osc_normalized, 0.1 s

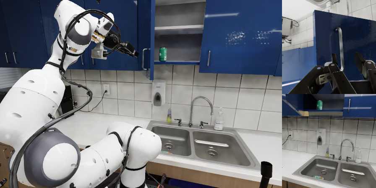R 193 53 884, 69 -56 -45, 63 78 0, 37. Camera -513 -185 878, 93 27 -25, 27 -96 0

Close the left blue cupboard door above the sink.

[0.031, -0.026, -0.023, 0.000, 0.000, 0.000, 0.17]
